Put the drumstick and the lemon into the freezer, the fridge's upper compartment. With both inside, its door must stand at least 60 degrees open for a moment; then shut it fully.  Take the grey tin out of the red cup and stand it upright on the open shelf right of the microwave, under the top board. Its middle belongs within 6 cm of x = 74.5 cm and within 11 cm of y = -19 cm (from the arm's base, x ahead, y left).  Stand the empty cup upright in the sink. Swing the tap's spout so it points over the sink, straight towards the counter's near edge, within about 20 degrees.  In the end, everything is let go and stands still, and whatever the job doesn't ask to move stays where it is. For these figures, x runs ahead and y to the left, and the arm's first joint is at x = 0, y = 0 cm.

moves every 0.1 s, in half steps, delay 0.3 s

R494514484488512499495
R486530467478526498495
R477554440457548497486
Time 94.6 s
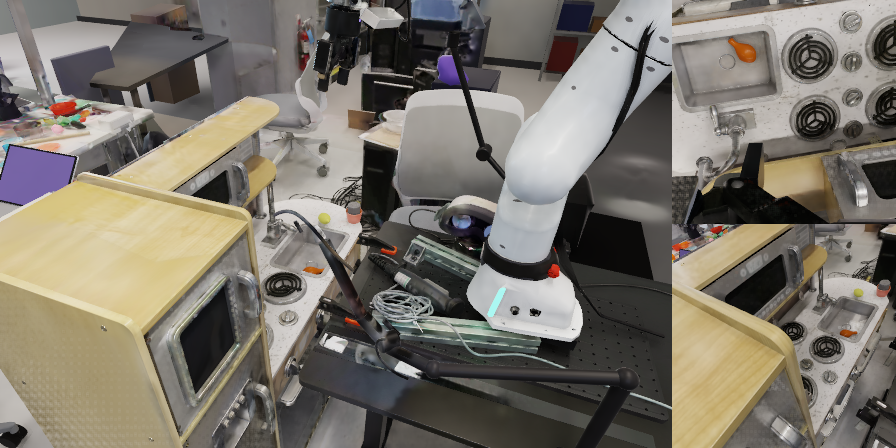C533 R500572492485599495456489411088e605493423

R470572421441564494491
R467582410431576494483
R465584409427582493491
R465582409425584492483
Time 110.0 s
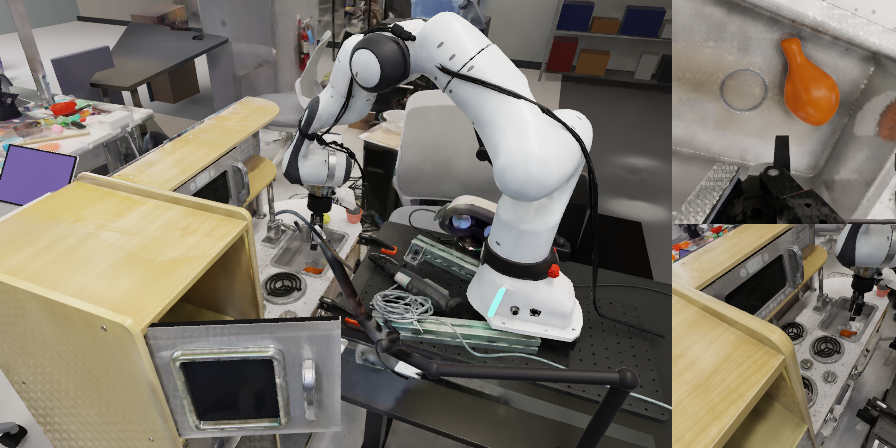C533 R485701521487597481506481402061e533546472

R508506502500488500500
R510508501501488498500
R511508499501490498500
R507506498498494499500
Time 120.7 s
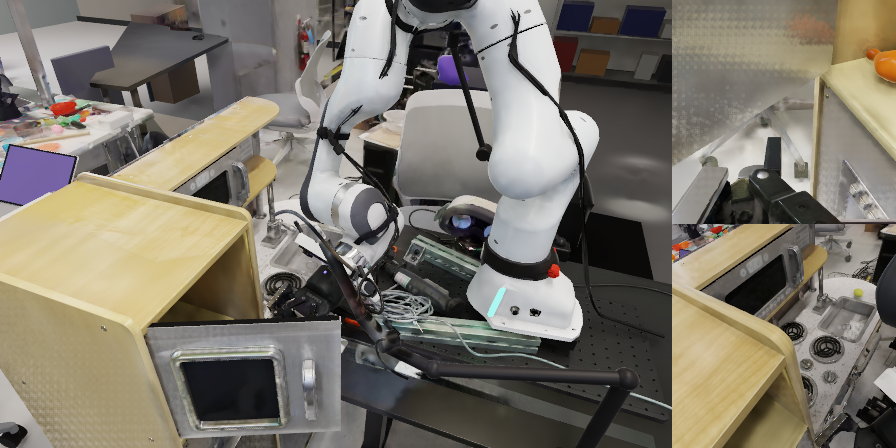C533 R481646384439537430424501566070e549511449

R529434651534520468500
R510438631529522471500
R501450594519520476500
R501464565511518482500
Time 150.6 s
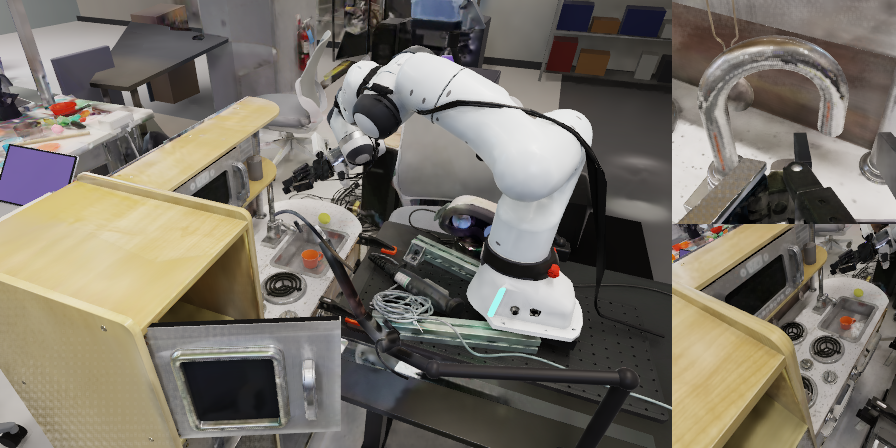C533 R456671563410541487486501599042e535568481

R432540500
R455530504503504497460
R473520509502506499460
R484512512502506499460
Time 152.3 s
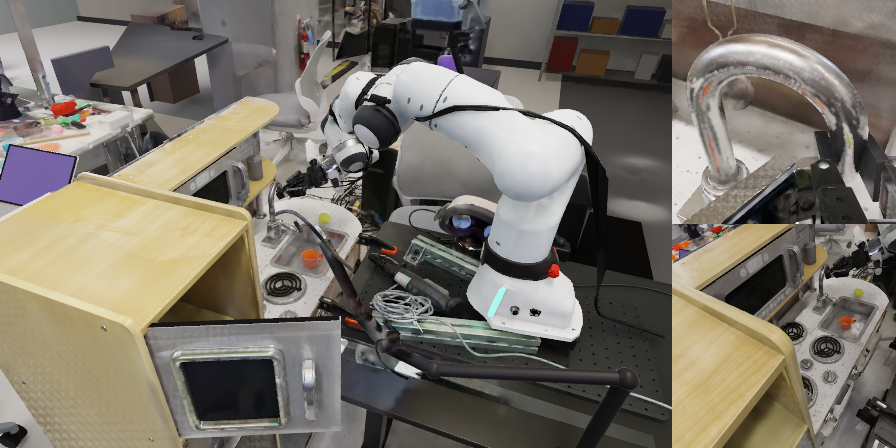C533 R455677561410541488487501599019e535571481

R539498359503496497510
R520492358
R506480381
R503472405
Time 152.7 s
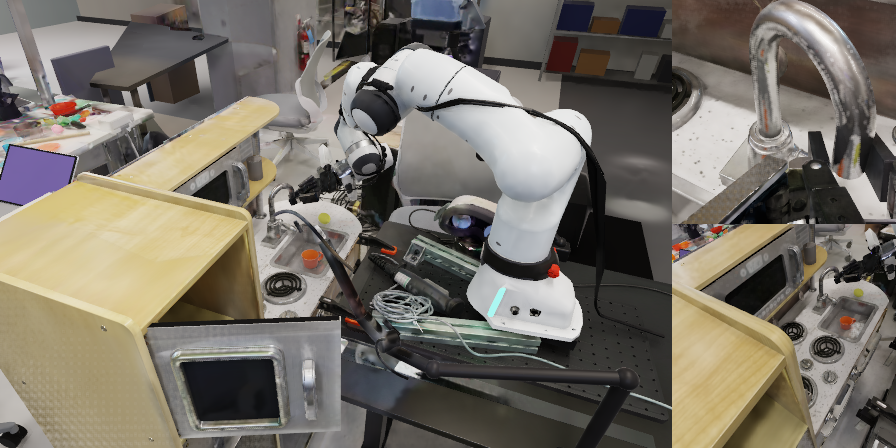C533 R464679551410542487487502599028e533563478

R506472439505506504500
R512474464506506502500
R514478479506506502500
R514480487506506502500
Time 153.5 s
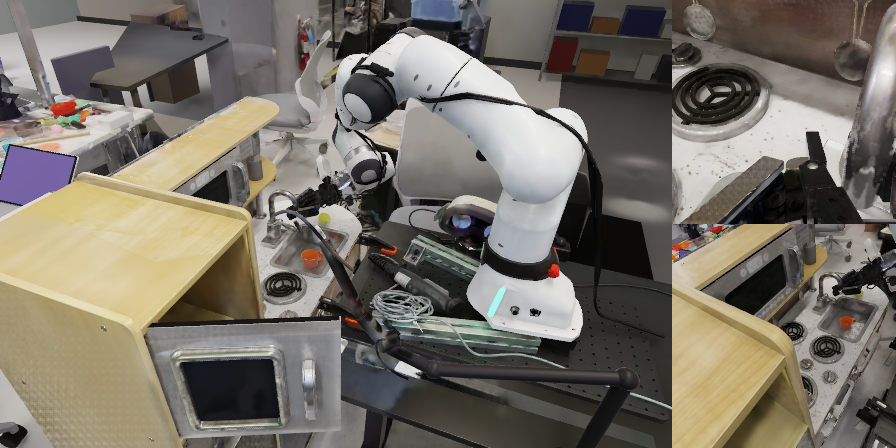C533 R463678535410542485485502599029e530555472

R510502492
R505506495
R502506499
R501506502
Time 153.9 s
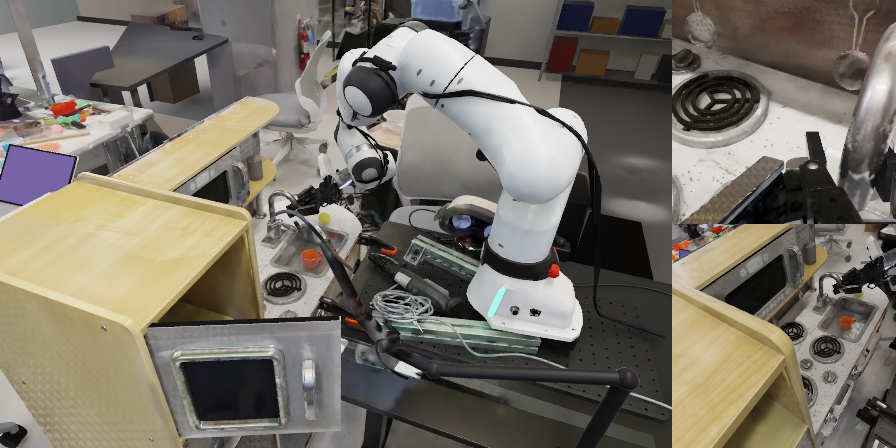C533 R464676534410542487486500599029e530552471

R499504504
R499502504
R499502504
R499502504
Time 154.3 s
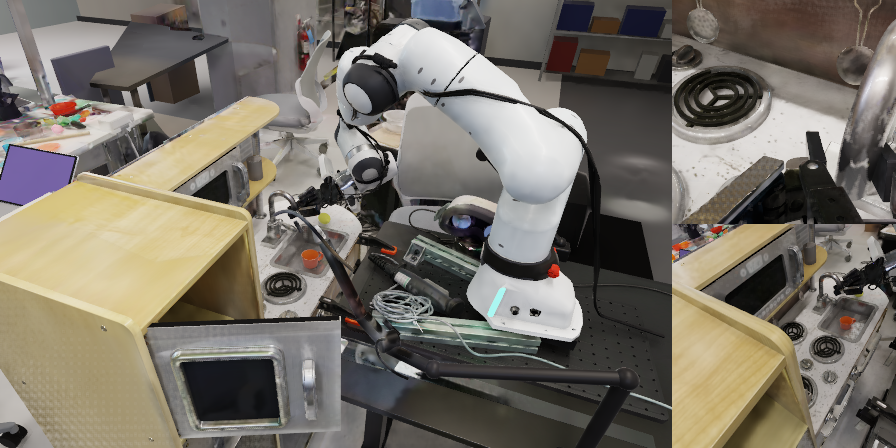C533 R465677533410543488487500599029e530551471

R499502504
R499502504
R499502504
R499502504
R499502504
R499502504500500500520
R499502504500500500520
R525490509500502500518
R553480512499502498509
R584476533489524480500
R606472544477544463500
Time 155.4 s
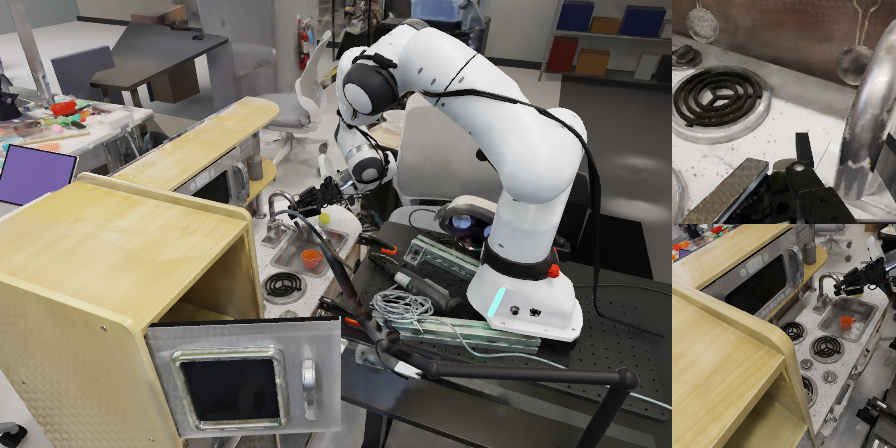C533 R465676534410543488487500599049e530551471

R599474546466560449508
R583472537461568444508
R564478524461566444509
R555486517465562447500
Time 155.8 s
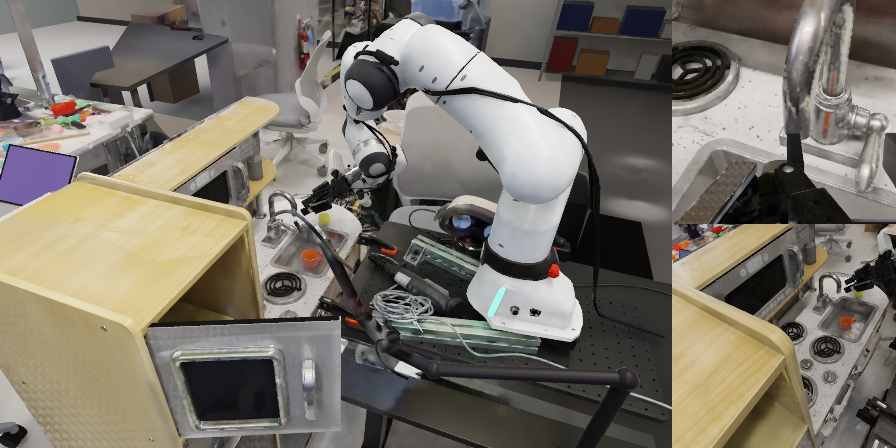C533 R478677545417555501506507600051e531547469

R552496521468556452505
R553506527471552455500
R550516538474548460500
R544526551477544463500
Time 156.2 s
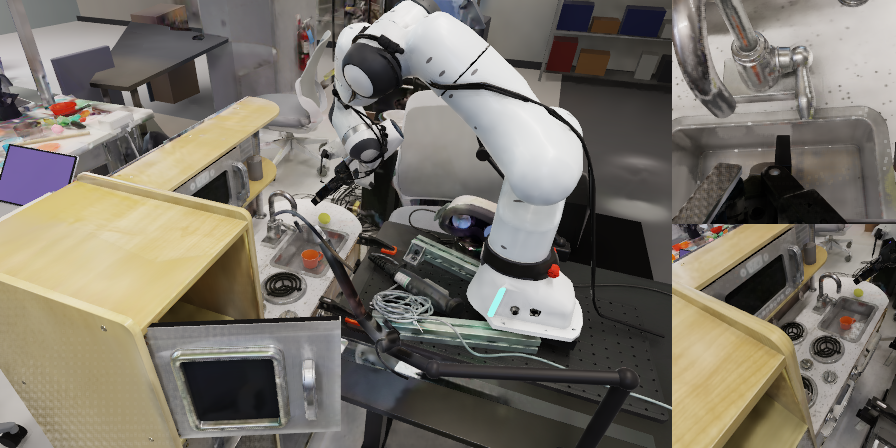C533 R487675551439578514541516590061e529540463

R536550564480536468500
R532572573485530473500
R522578564489520480500
R514578556494512486500
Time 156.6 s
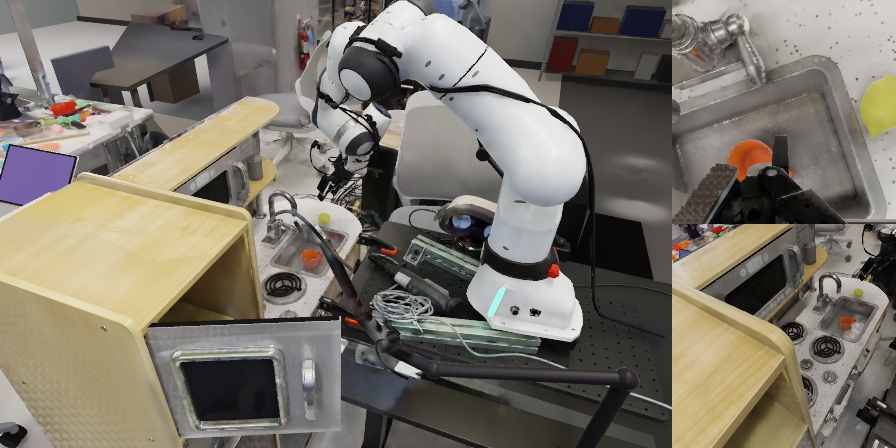C533 R494676557458589516563517575063e527543460

R508558538496506493500
R503536526
R498518514
R495506509
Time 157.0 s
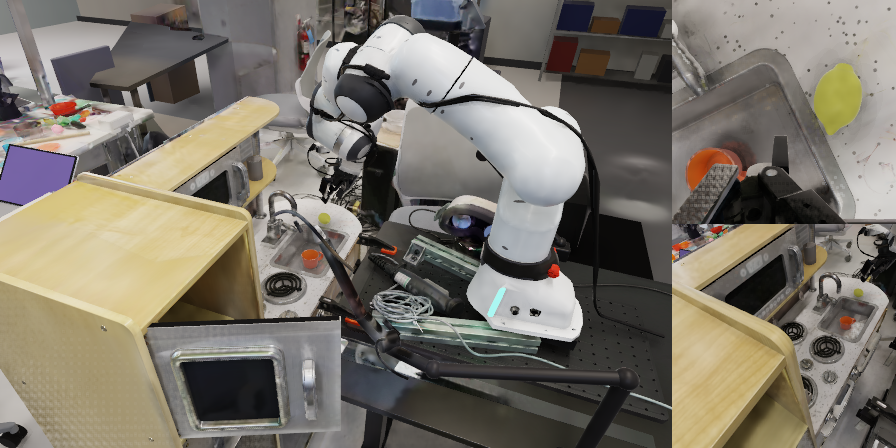C533 R497685564466593516571514569063e525552463

R496504505
R499504504
R502506501
R502506499
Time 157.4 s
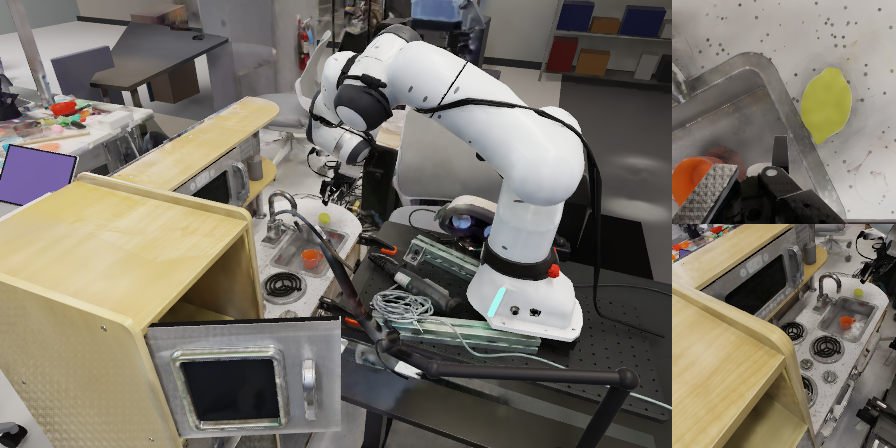C533 R496686566466593517571513569063e524555465

R501506498
R499504496
R497502495
R497500497
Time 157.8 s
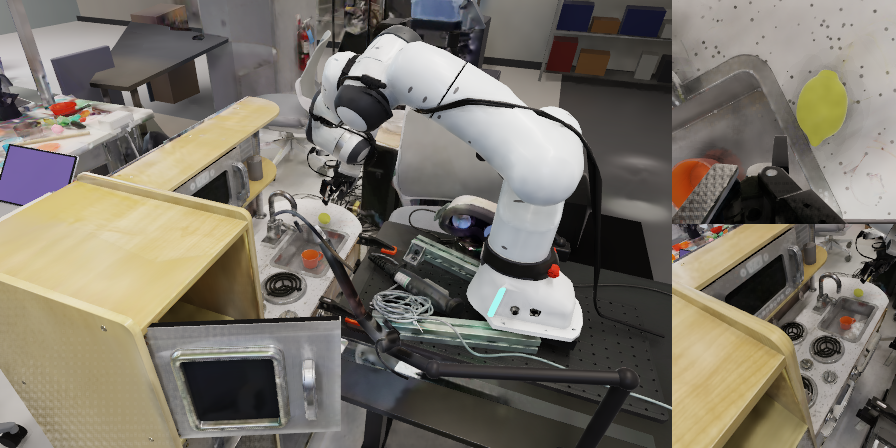C533 R497687567467593516572513568063e525556465

hold
hold
hold
hold
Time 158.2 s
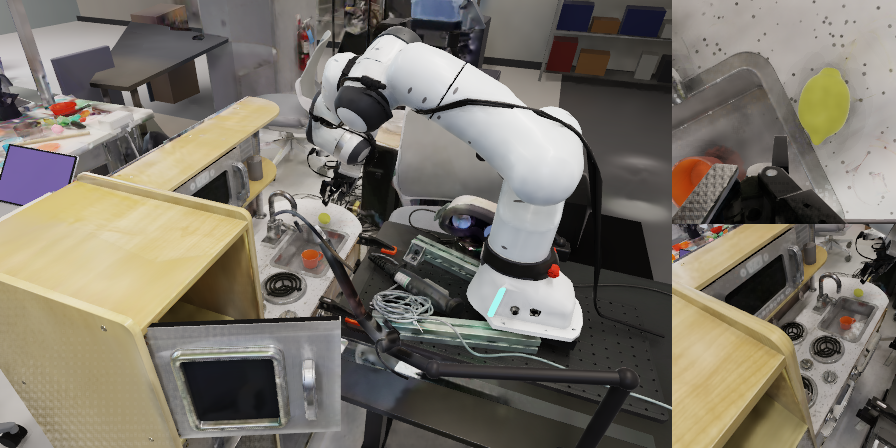C533 R497687566467593515571514569063e525556465

hold
R498508499497506497500
R493516502493512494500
R488532505490520491500
R483546508487528488500
R480566513487530488500
R477582516487530486500
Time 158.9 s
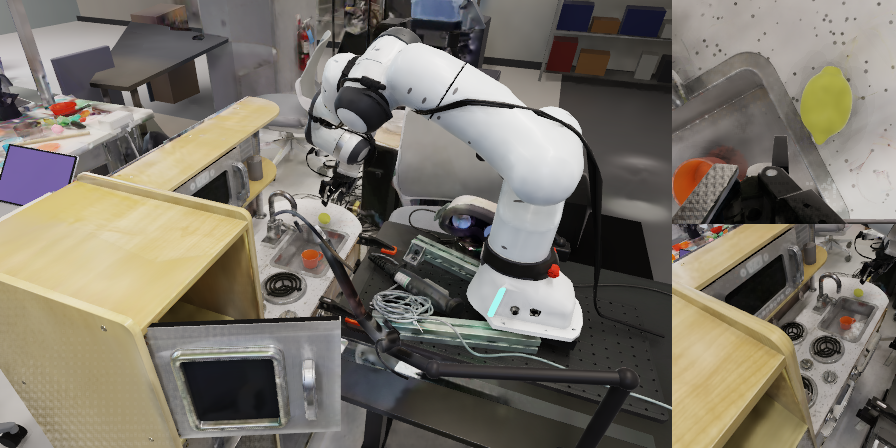C533 R496688566469594514575515564063e524558465

R478588521492520490500
R480588521498512493500
R483576522
R484562520
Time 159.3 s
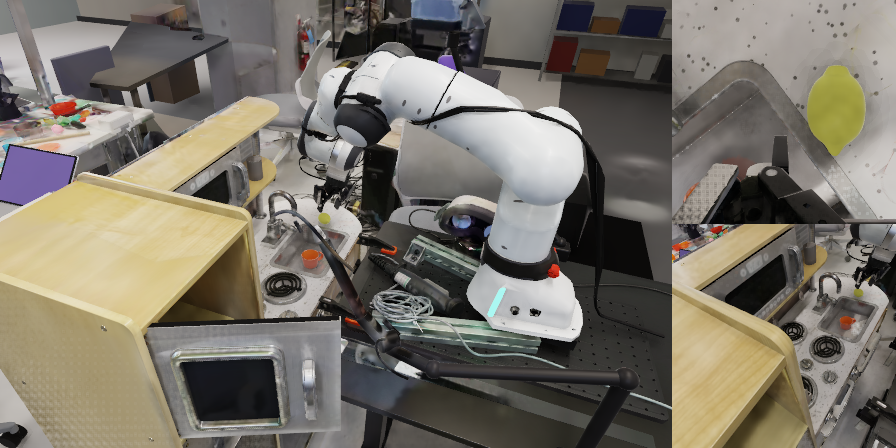C533 R493697566476597510585515551063e524567466

R486538519
R488518515
R489506511
R489500509
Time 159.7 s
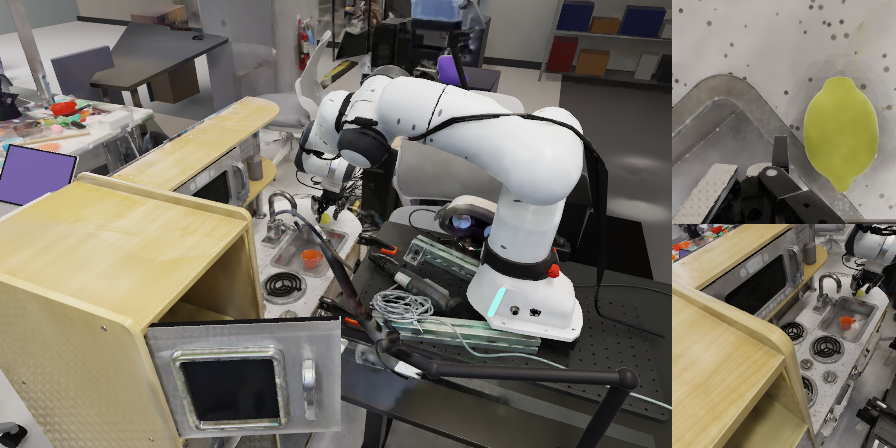C533 R492708568479597510586514549063e524576468

R492498508
R494500507
R496502505
R499502504
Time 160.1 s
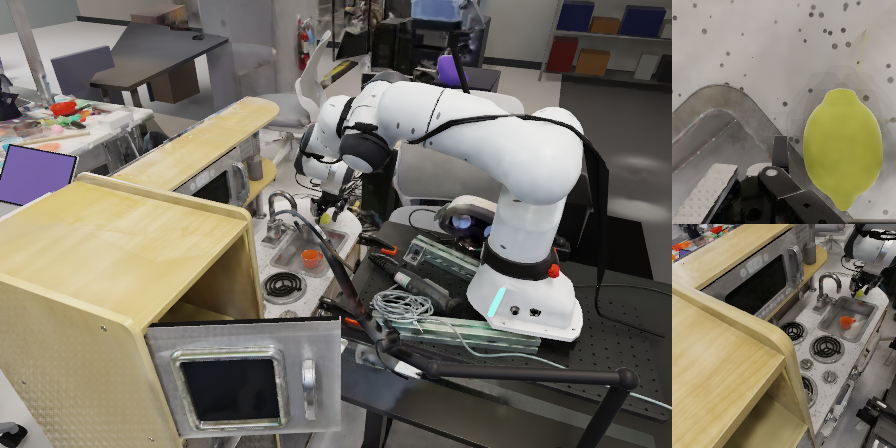C533 R491708568478597510586514549063e525579469

hold
hold
hold
hold
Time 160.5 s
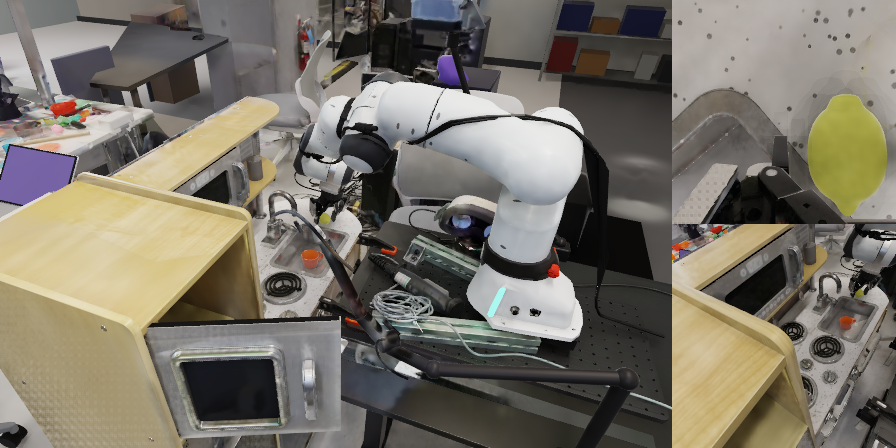C533 R490709569478597510586514549063e525579469

hold
hold
hold
hold
hold
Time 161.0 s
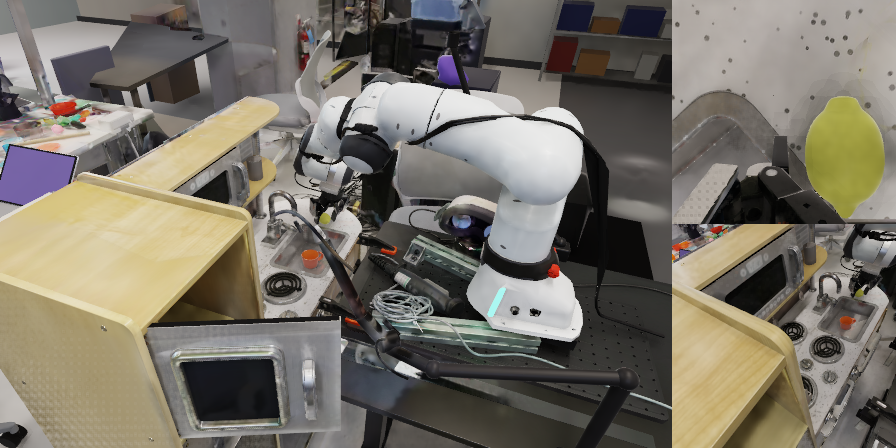C533 R491708569478597511586514549063e525579469

R498500499500500500460
R498498499500500500460
R498500499500500500460
R499502496500500500460
R499502496498500499460
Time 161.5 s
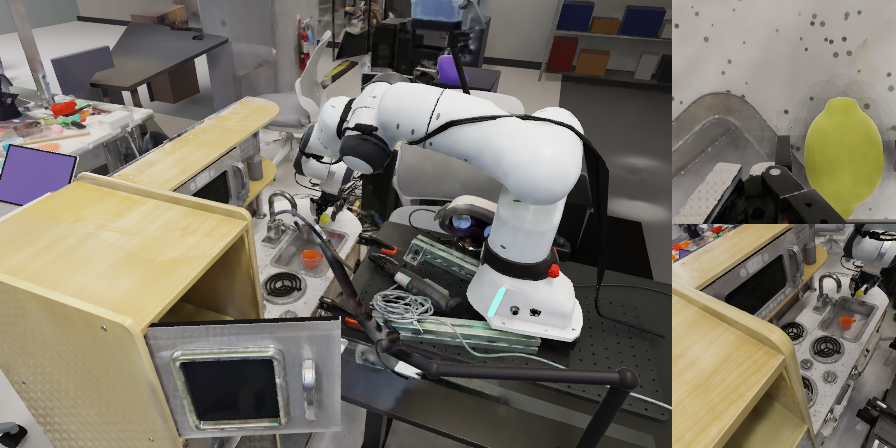C533 R490708570478597511586514549051e525579469

R500504494498500499464
R502488492498498499465
R505474491498498499465
R517430478500494500490
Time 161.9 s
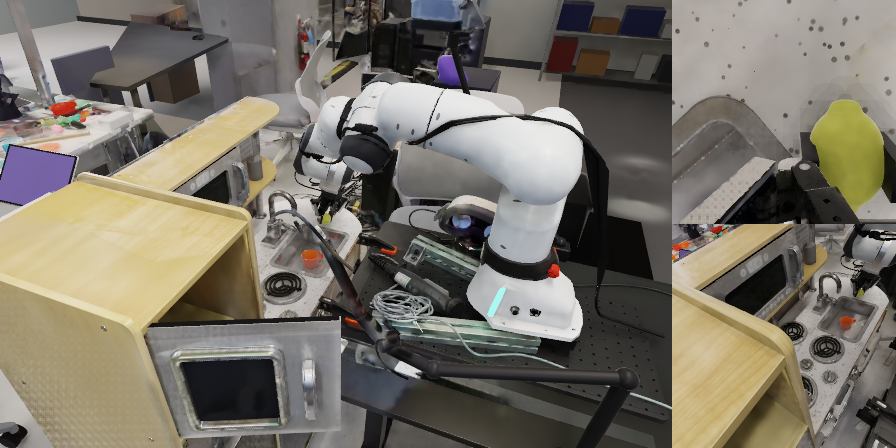C533 R490708570478597512586514549035e525579469

R528388464500488500490
R536364437499466504490e488338461
R539354411498448508490e499316458
R538370390495430511490
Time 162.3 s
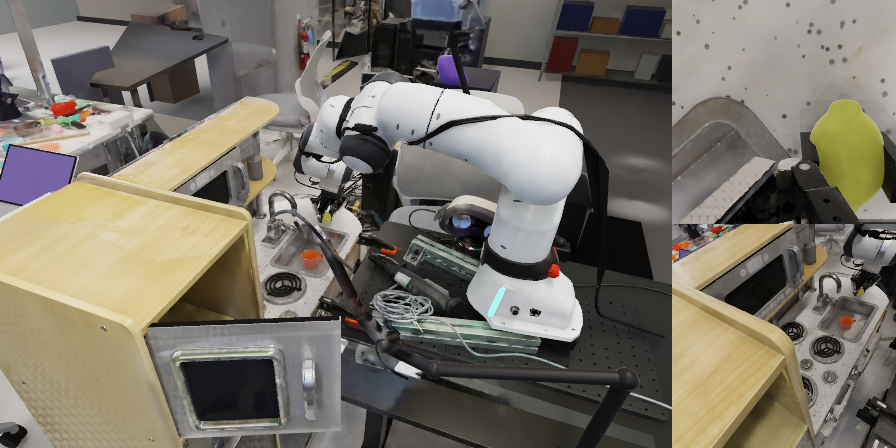C533 R491704571479597513586511551035e524575467

R540390378495418511490
R537404371497410512490
R534414368499402512490
R533414366498394514490
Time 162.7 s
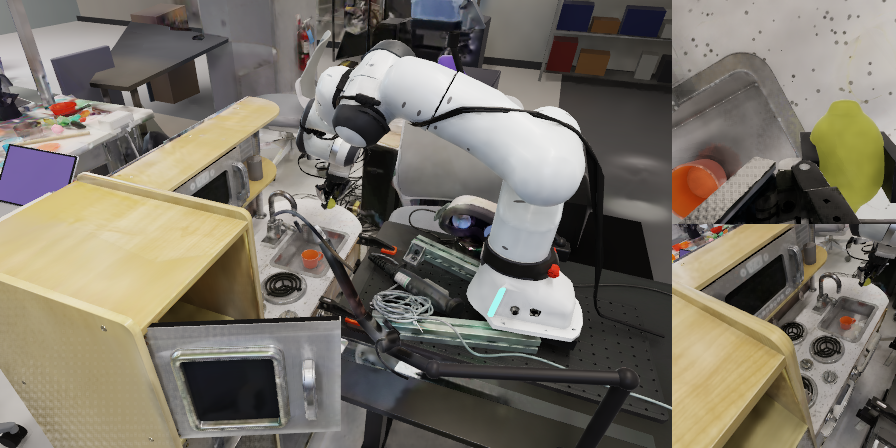C533 R495687564475596510567510573035e523559463

R533412366498388514490
R533406364500382515490
R536400363502376515490
R540394355502370515490
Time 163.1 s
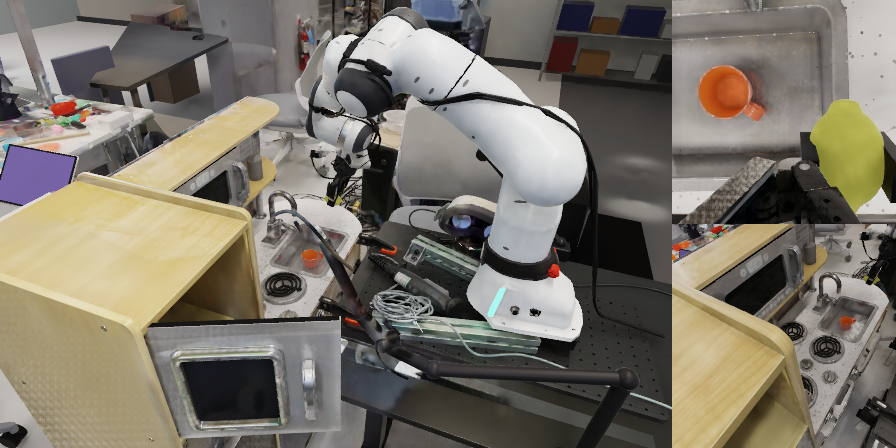C533 R499678552470595498524510597035e526544460

R541390350502368517490
R540394355502378517490
R540402362500388516490e566392441
R537418380498410514490e560408448
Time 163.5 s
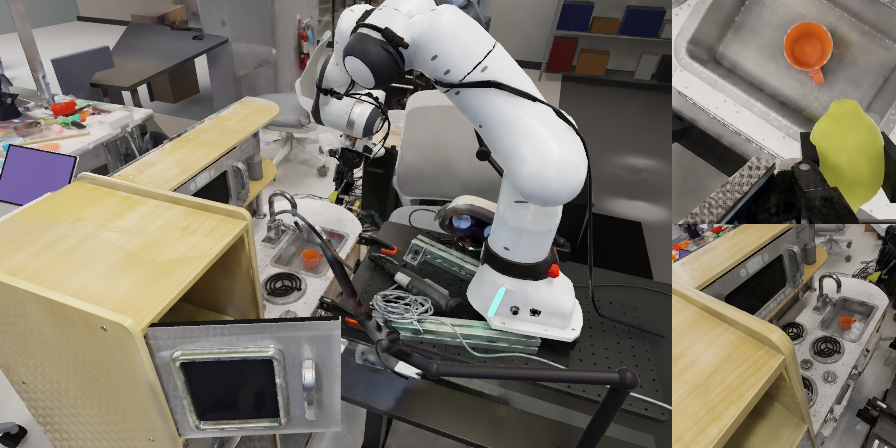C533 R503667537472595483462506592035e531531456

R535434396497428510490
R528456421496454507490
R525470440495472505490
R522480456495484505490
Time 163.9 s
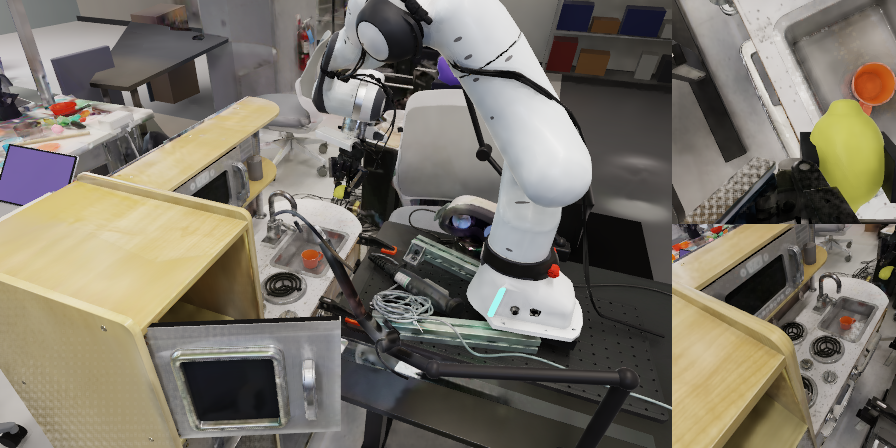C533 R505656525478594474424501565035e537521450

R522484465495488503490
R521484468495490503490
R519484468495490503490
R514484473495494503490
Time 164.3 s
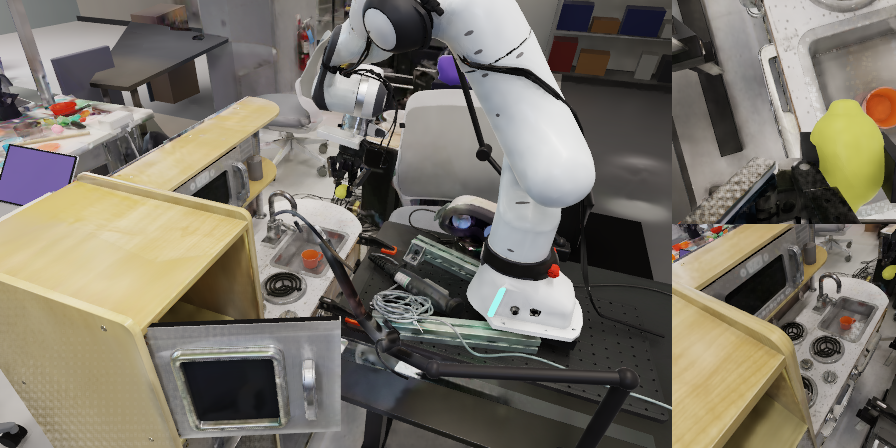C533 R506654521480594472419500558035e539517448

R508486479495496503490
R503490488
R499496496
hold
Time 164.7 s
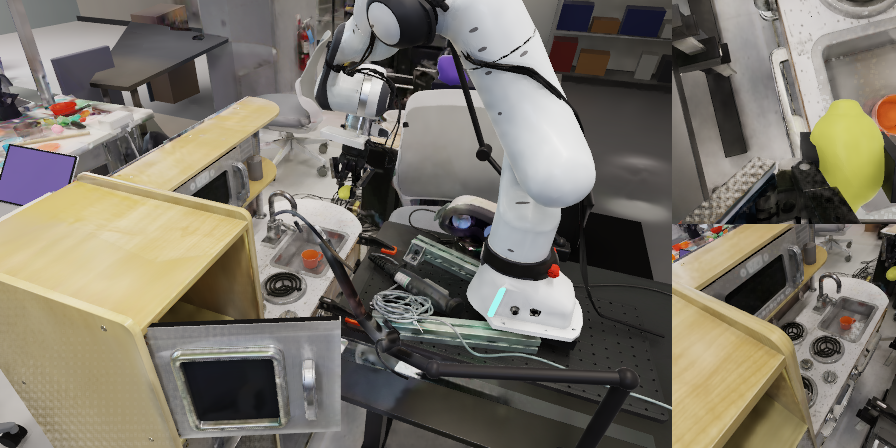C533 R508653518480593469417500555035e541515448

R499504504
R501506504
R501506504
R501506504
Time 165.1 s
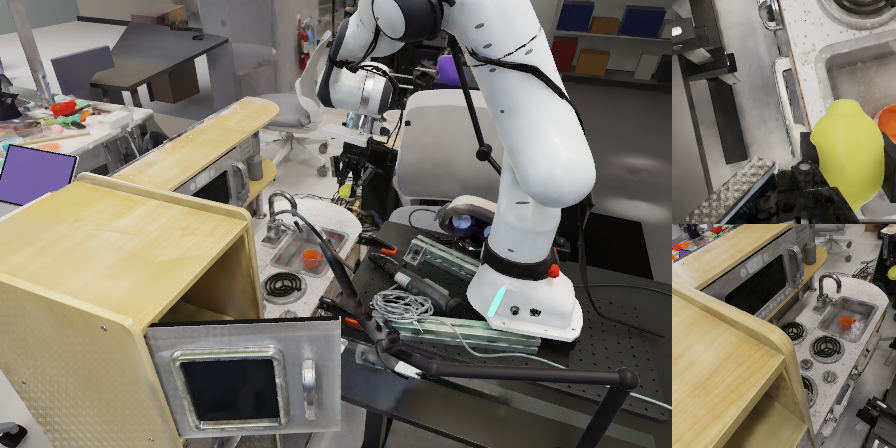C533 R508651517479593468416500555035e542514447

R501506504
R501506504
R501506504
R499504504
R499504504
R496502505
R496500505
R495498505
R495498505
